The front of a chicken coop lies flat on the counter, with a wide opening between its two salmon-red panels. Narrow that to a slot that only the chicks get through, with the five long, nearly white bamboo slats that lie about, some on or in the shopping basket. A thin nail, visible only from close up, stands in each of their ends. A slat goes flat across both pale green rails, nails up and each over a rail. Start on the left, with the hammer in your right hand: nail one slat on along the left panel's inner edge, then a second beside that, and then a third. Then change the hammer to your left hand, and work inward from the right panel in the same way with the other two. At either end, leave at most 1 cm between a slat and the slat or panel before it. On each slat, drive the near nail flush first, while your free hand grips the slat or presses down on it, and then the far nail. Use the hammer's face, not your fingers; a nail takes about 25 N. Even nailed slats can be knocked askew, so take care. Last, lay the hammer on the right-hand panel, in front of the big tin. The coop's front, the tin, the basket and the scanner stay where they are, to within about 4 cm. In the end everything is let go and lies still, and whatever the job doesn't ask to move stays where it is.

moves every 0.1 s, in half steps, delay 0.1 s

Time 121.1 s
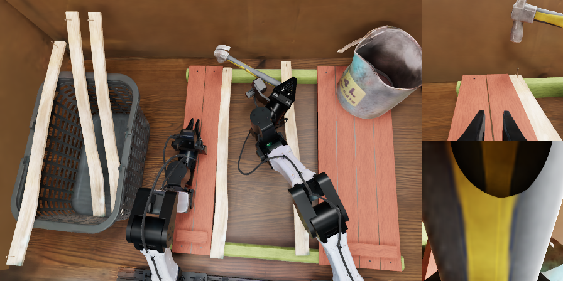C574 R530741361554502584527405485036 L454747335515500599599500485012

R502530504439502413490
R502532504417500379490
R502530504459502444490
R502530506507502518490
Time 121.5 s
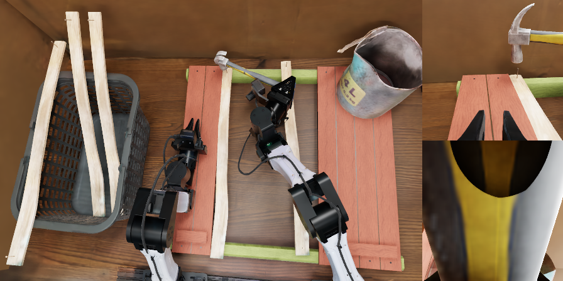C574 R531741361555502584492401508036 L454747335515500599599500485012

R502530506547504575490
R502526506569504610490
R502526504531504548490
R502528504483502477490
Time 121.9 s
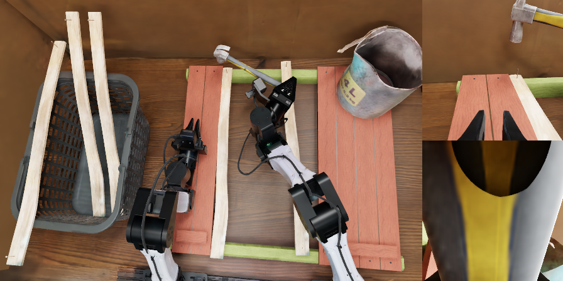C574 R530741361554502584527405485036 L454747335515500599599500485012

R504534504439502413490
R504538504415502377490
R502536504459502442490
R502534504507502516490
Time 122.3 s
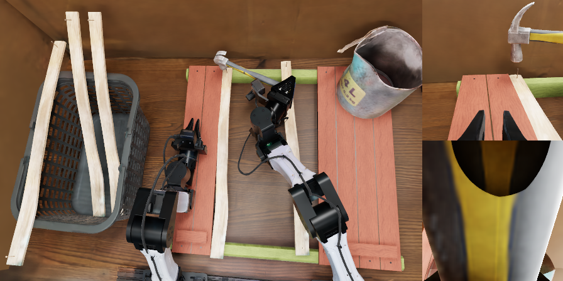C574 R531740361554502584491401508036 L454747335515500599599500485012

R504536504520504537490
R504536504516504531490
R504536504505504516490
R504536504498504506490
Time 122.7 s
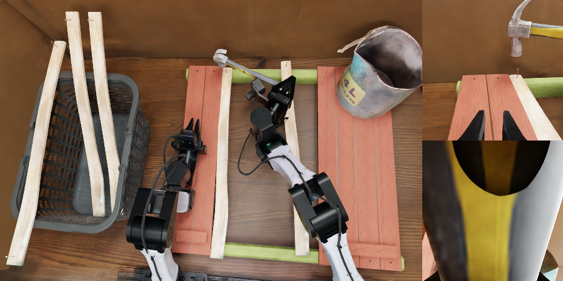C574 R530740361554502584506400498036 L454747335515500599599500485012

R504536504
R504534504
R504530504
R502528504
